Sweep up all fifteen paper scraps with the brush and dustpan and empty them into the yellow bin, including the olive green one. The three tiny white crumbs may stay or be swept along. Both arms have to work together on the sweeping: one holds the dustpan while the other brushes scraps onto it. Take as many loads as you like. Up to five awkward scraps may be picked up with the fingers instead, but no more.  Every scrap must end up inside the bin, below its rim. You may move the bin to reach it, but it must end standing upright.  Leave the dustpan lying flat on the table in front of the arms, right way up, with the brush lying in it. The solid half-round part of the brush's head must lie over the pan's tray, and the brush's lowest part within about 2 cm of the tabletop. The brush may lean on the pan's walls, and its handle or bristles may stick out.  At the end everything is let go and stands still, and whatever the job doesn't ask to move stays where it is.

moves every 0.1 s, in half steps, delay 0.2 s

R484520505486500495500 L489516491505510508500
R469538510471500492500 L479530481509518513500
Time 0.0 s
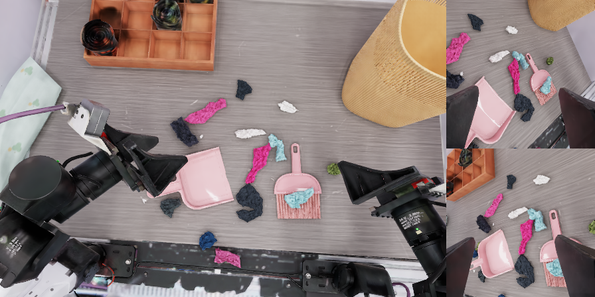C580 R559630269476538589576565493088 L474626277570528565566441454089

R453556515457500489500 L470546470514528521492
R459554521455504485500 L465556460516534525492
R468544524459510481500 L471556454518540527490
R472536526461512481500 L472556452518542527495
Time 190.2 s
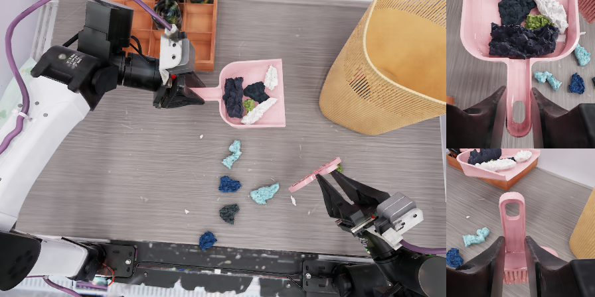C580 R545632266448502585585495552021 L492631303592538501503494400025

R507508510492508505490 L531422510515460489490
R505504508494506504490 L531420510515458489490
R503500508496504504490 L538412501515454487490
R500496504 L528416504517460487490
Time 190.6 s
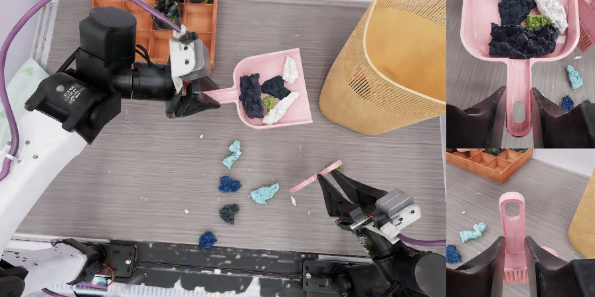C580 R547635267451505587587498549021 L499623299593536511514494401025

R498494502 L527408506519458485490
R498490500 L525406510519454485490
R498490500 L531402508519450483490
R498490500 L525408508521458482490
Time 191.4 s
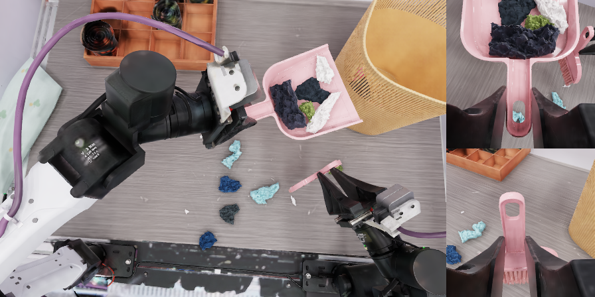C580 R547635268452506587588500548022 L512611289588534532535496407025

R500494500 L537384535524458470490
L542402551522456472490
L558404558520454470490
L548412549520460472490
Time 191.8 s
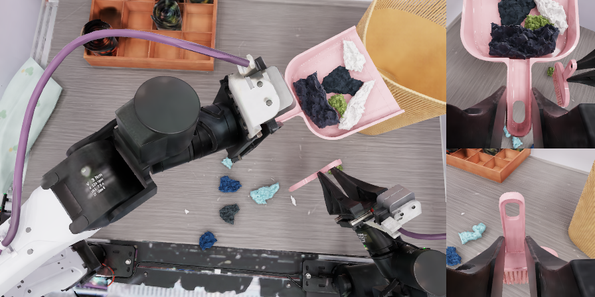C580 R547635268452506587588500548022 L521601286587527542544499410025

L546414557520466468490
L543416573522468466490
L558412584523470464490
L543418573522474466490
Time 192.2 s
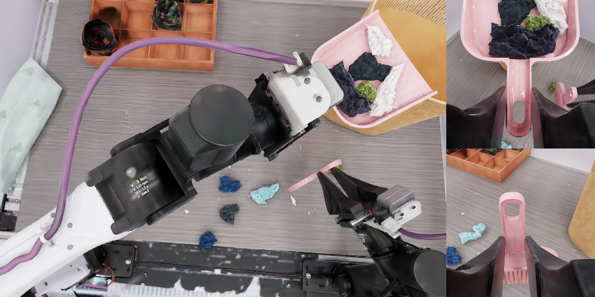C580 R547635268452506587588500548021 L531599289584524549550500414025

L545424569522478468490
L547422567524480466490
L558412576527482462490
L545418565524482466490
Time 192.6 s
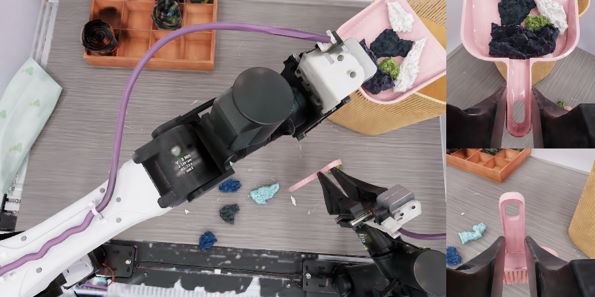C580 R547635268452506587587500548021 L541600297583520552553501415025

L543428565526482470490
L545426565532482474490
L541418563534482473490
L539426561539484479490
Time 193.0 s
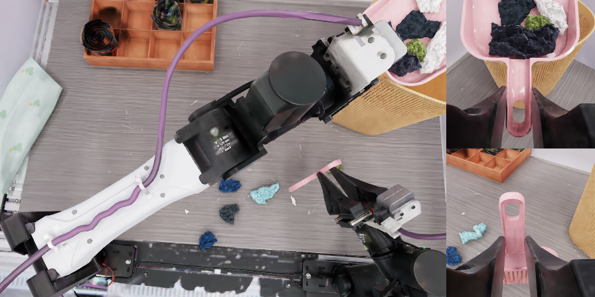C580 R547634268451505587587500549021 L552601304584513553554501416025

L528436556539484483490
L522432553541484485490
L513428545537482483490
L507428540539482487490
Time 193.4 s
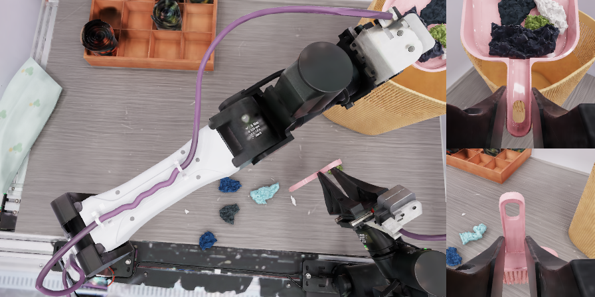C580 R547634268451505587587500549021 L560603310584508554553509416025

L503426536541482489490
L498426534541482491490
L492426533535482487490
L488430533535482487490
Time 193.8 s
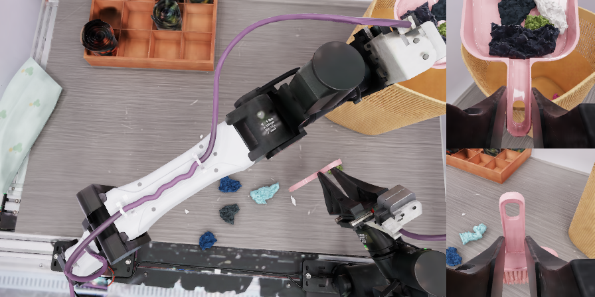C580 R547634268451505587587500549021 L564604312584506554552520417025

L488430533535482489490
L492430533537482489490
L494434532537482489490
L490434529569480515490
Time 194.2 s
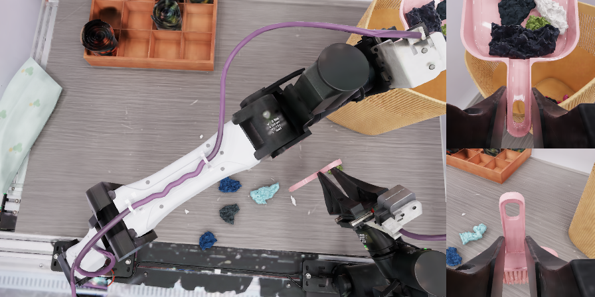C580 R547634268451505587587500549021 L566604313584505554550530419025

L486430525603478539490
L482422523633476559490
L479418522647476568490
L476428524654476575490
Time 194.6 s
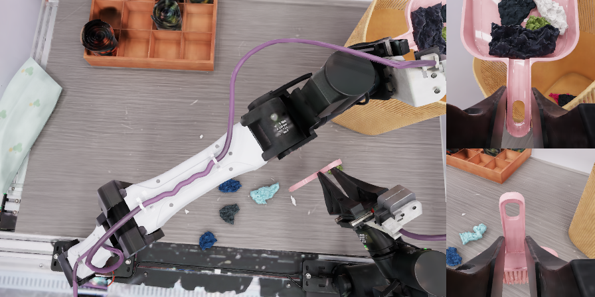C580 R547634268451505587587500549022 L568605314584504553540562432025

L470436528656472579490
L466428529658472581490
L464422525658472579490
L461420521620474551490
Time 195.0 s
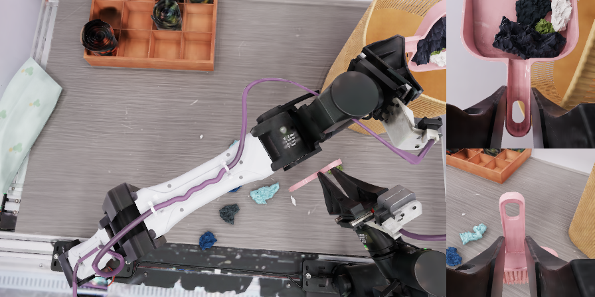C580 R547634268451505587587500549022 L570606314585504553503599489025

L461418519582478526490
L459428519549478507490
L459434519530480496490
L459436519521480488490
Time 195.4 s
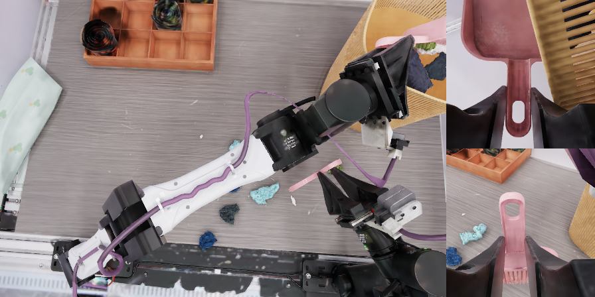C580 R547634268451505587587500549022 L571604313585502553478592533025

L459436521515482487490
L461438519513482485490
L463442517509484485490
L469444512507488485490
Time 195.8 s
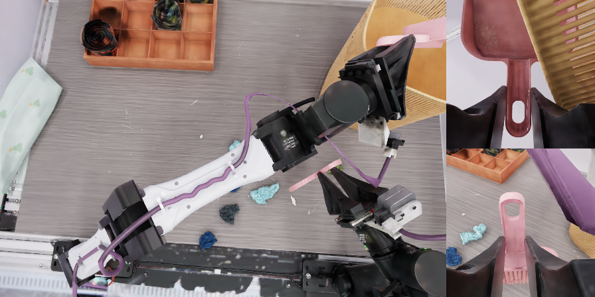C580 R547634268451505587587500549022 L570604314583500555475589537025

L476450506505494486490
L488462499503498490490
L498482496
L506504498
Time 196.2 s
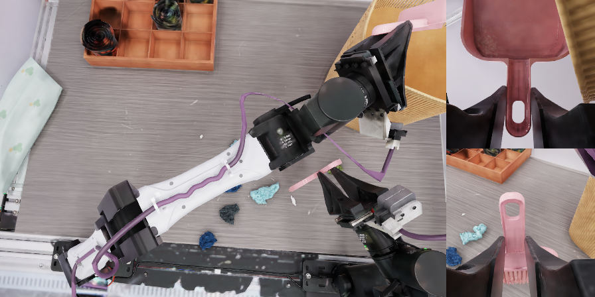C580 R547634268451505587587500549022 L565596316579493560478589539025

L510516497
L510516497
L510516499
L510516499
L508516499
L508516499
L508516501
L506514502
L506512502
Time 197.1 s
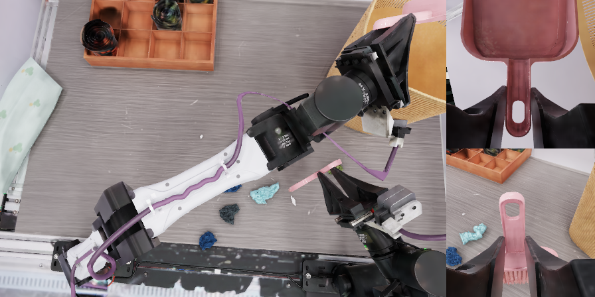C580 R547634268451505587587500549022 L565595316579492560479589540025

L506508502
L506506500
L504506500
L504510502
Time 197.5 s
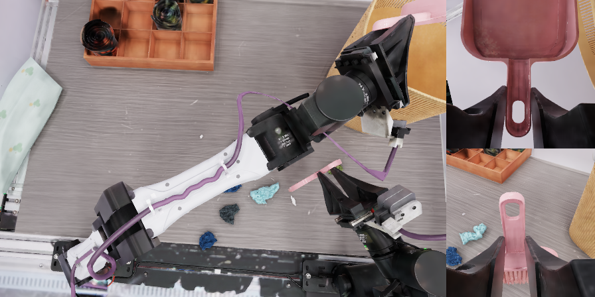C580 R547634268451505587587500549022 L565595316579492560479590539025

L504510502
L504508500
L502504500
hold
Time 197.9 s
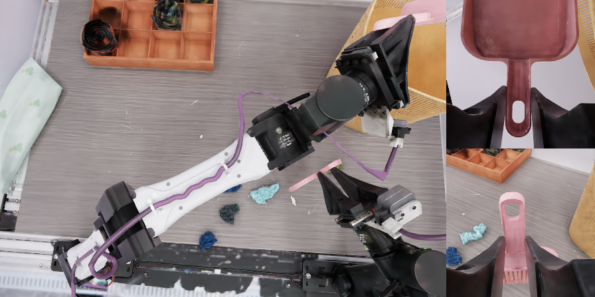C580 R547634268451505587587500549022 L565596317579493560478590539025

L498496500
L498496498
L498496498489502489490
L498496498476504480490
L498496498466504472490
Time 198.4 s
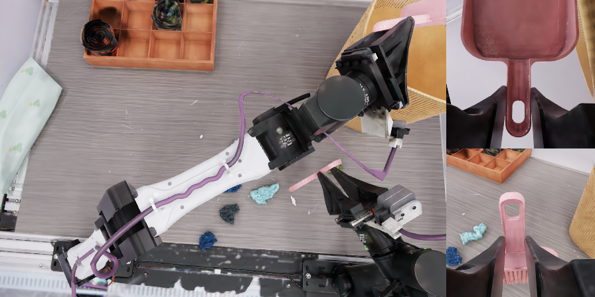C580 R547634268451505587587500549022 L566597317580493560479590538025

L498494500460506467490
L498490500455506465490
L498492498453506465490
L500498498428510447490
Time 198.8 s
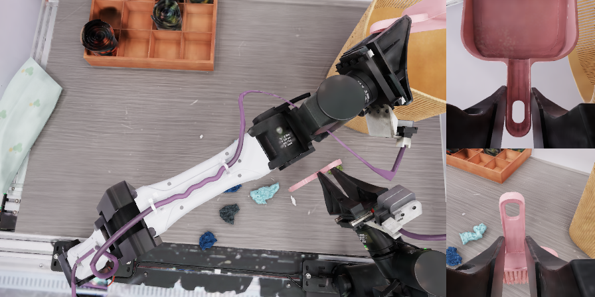C580 R547634268451505587587500549022 L565596317580492560492597523025

L502506498403514429490
L502508498380516414490
L504510498369518405490
L504516498361520402490
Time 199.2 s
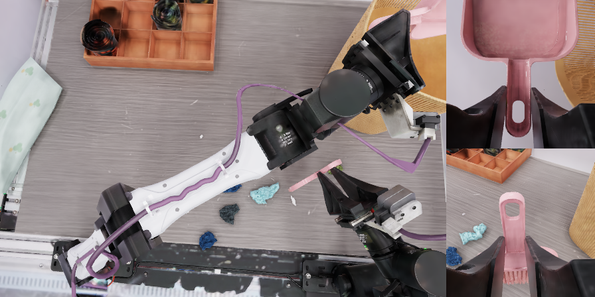C580 R547634268451505587587500549022 L565594317580490560521597487025

L506526498357520402490
L483522489378516423490
L460512477400510443490
L439500458419508460490
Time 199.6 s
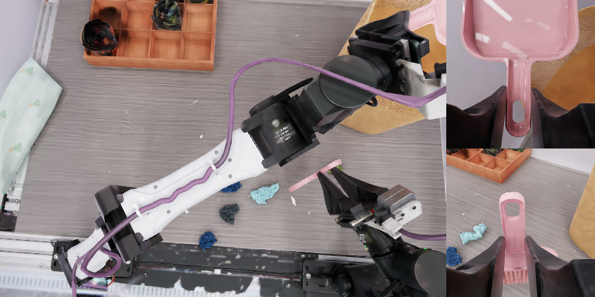C580 R547634268451505587587500549022 L565593316580489559555553435025

L419460440433506465490
L430426449458502467490
L422416449470500472490
L420438452475500482490
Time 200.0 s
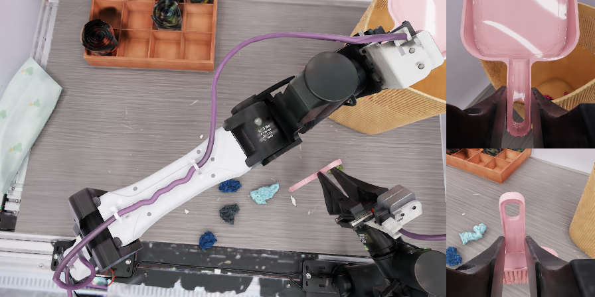C580 R547634268451505587587500549022 L558599310580501560558518421025

L414476448471500492490
L433486463478500496490
L429484459484500499490
L423486455488498503490
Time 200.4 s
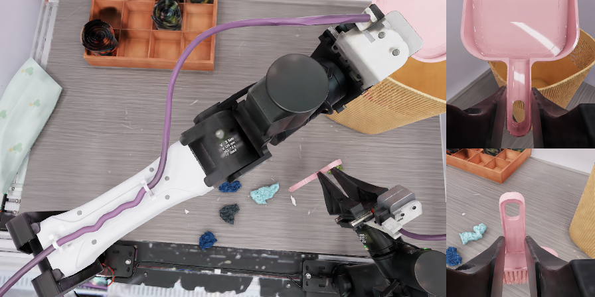C580 R547634268451505587587500549022 L548591304580502559559504420025

L410498448489498511490
L423492457491498509490
L421490458493500509490
L419504460493502511490
